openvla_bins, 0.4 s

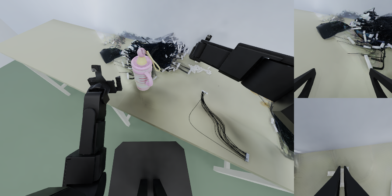R 346 -272 641, 36 -11 93, 84 47 -27, 6. L -196 -105 495, 1 -65 76, 100 -1 -2, 99. Base. Camera 437, 0 -50 -86

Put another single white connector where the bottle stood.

129 127 128 130 129 128 53 128 128 128 128 128 128 252 128 128 128
